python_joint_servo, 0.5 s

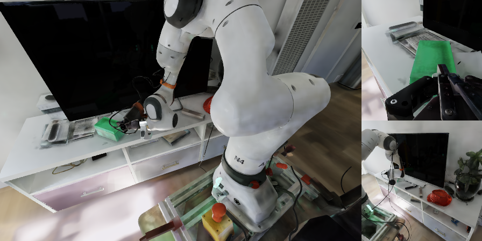R joints -12 54 23 -121 143 124 -11, 576 262 294, 71 63 -30, 66 -75 -2, 0. Camera -129 297 898, 62 -38 -68, -52 -85 0
arm.servo_j([-0.217, 0.947, 0.403, -2.117, 2.495, 2.171, -0.199])
arm.gripper.move(0.000)

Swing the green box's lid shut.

arm.servo_j([-0.319, 0.763, 0.426, -2.336, 2.460, 2.123, -0.184])
